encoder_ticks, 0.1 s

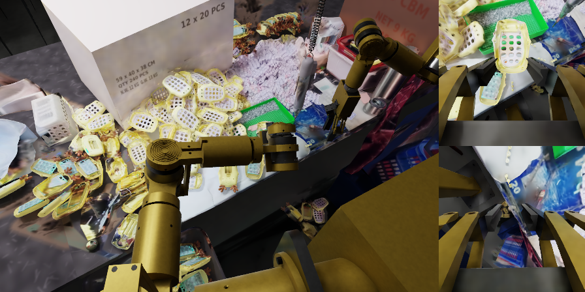R joints -39 52 51 -101 62 117 -6, 380 -316 70, -1 1 -100, 90 -43 -1, 40. L joints 9 98 11 -82 -51 72 -93, 430 -78 96, 43 -32 -85, -42 -90 13, 55. Camera -33 356 927, 52 -26 -81, -46 -89 0
1605,2637,2627,893,2757,3384,1974,40,2150,3164,2174,1112,1471,2862,996,55

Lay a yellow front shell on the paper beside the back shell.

1605,2637,2627,893,2757,3384,1974,40,2188,3220,2226,1144,1539,2842,1019,45
